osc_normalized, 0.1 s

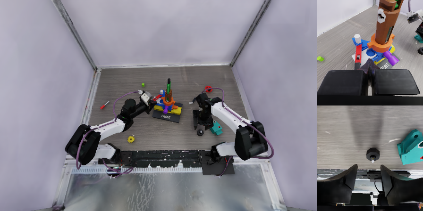R 167 -225 67, 2 4 -100, -3 -100 -4, 60. L 301 54 159, 62 -76 -16, -77 -63 1, 0. Camera -164 11 956, 49 2 -87, -1 -100 -3

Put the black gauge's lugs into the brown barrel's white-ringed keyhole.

[0.000, 0.005, 0.000, 0.002, -0.002, 0.005, -0.34, 0.000, 0.000, 0.000, 0.000, 0.000, 0.000, 1.00]
